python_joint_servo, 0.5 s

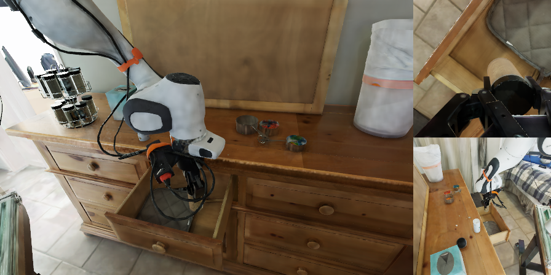R joints 20 36 -33 -125 40 148 -26, 516 -145 -55, -1 3 -100, 28 96 2, 44. Camera 302 -512 402, 51 68 -53, 77 -63 -7
arm.servo_j([0.356, 0.636, -0.582, -2.179, 0.690, 2.589, -0.454])
arm.gripper.move(0.044)

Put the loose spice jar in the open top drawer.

arm.servo_j([0.176, 0.911, -0.357, -2.040, 0.847, 2.780, -0.560])
arm.gripper.move(0.004)
